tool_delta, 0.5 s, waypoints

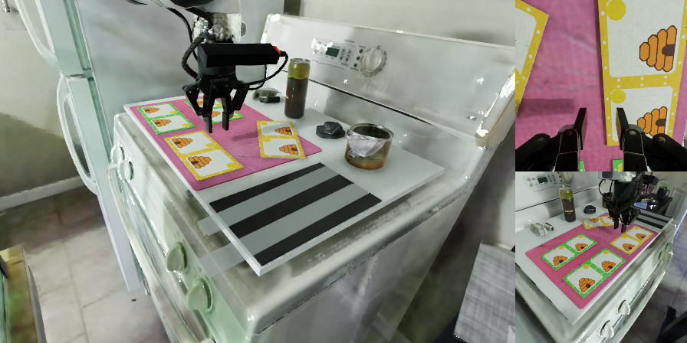R -76 251 574, -3 100 1, -87 -2 -49, 34. Camera 348, 2 54 84, 100 -4 0

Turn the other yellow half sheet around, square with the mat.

R499386517506503553508
